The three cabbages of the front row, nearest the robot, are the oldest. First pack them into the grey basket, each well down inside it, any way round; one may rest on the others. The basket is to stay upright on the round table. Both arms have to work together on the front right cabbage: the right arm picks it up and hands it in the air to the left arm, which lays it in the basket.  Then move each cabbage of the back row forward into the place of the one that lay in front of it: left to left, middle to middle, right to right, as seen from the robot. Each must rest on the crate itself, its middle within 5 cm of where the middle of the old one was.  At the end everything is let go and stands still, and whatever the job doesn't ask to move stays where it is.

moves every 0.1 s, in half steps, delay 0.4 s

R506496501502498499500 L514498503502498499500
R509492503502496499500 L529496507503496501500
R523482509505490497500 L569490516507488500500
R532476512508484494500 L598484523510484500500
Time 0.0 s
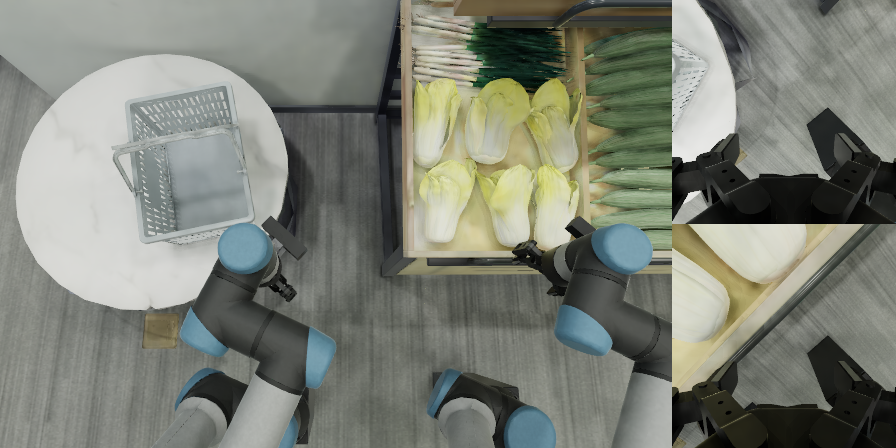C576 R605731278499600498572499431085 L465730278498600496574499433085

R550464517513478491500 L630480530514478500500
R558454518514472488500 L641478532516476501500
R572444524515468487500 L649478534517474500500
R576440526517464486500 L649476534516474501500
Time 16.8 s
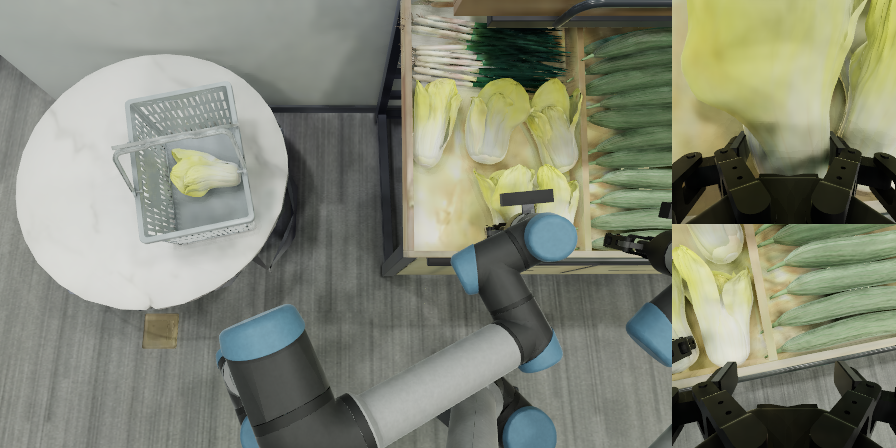C576 R640702291513594533598493482085 L599736306520594527598479503065

hold
L498484497
L497468495
L498426487
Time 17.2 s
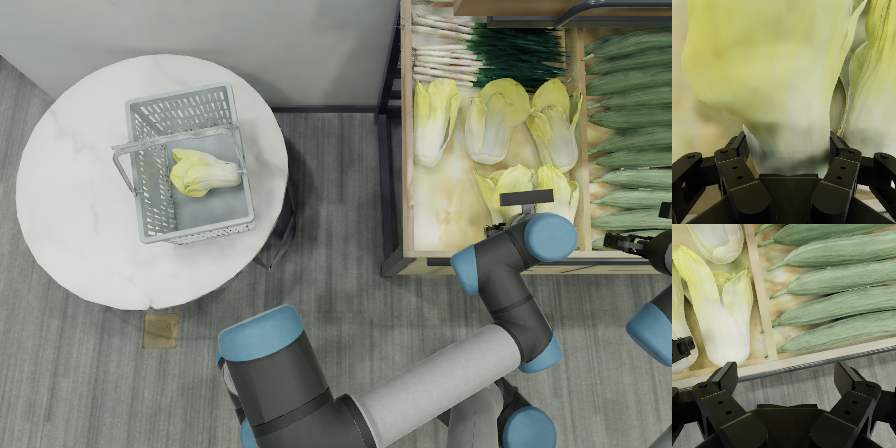C576 R640702291513594533598493482085 L599736306520594527598479503065

L500392478
L492374474500498500490
L484378477500494500490
L450414491497484499490
L422444503496476498490
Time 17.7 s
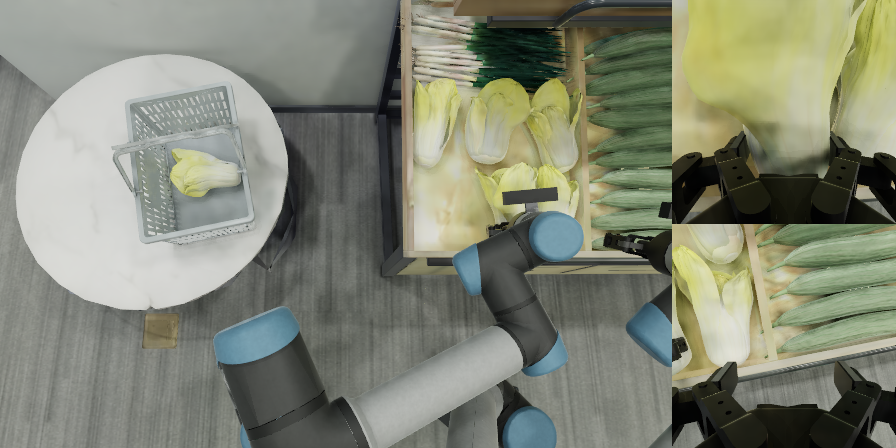C576 R640702291513594533598493482085 L598728304519595526598479503065

L379482517493464497490
L360496525492456498490
L343506529491452497490
L343506529491450497490
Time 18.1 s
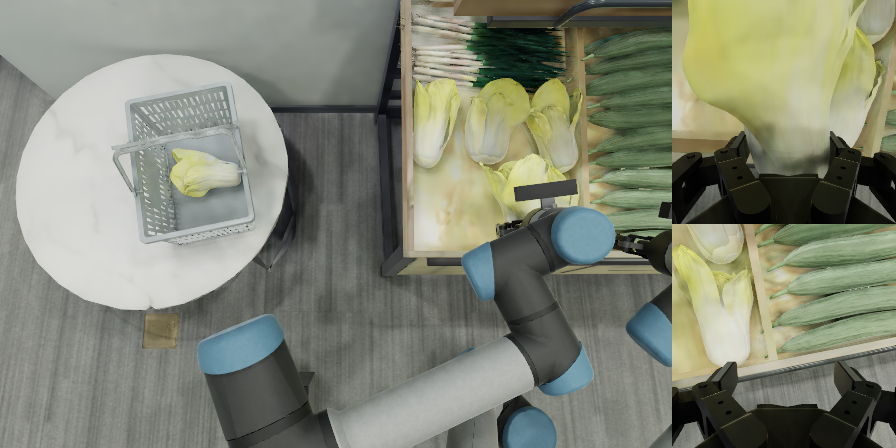C576 R640702291513594533598493482085 L593709301518595527597479509065

R489504505498498501500 L342506528491450497490
R479506512 L342508528490448500490
R447512529494492499500 L342508528490450500490
R423516543492490498500 L342510528489448498490
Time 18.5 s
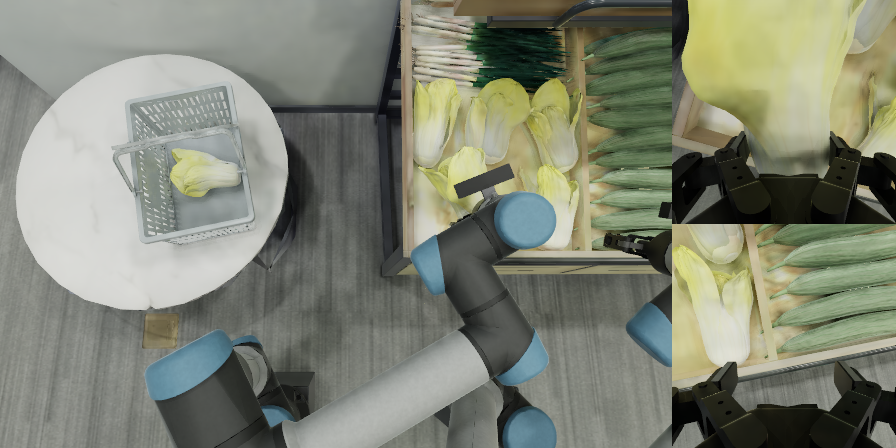C576 R640702291513594533598493482085 L568709306512596526591479536065

R404520551490488500500 L342508528489450498490
R406518550490490500500 L344508527489450498490
R429512539493492500500 L344508527490450500490
R452508526494494499500 L344510527491450497490
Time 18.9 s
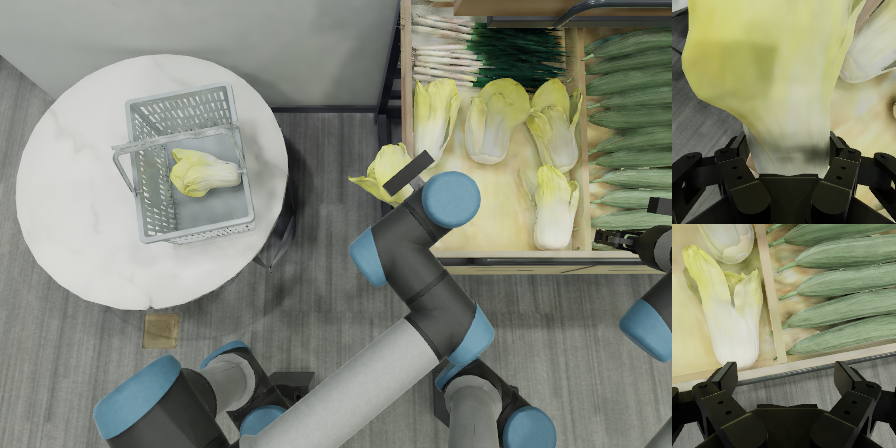C576 R635704294512594531599493485085 L539710311505597523574481564065

R481502511 L343512525492454498490
R489498505 L343512522493456497490
R498496501 L343514518495460496490
R498496501 L343514518497462495490
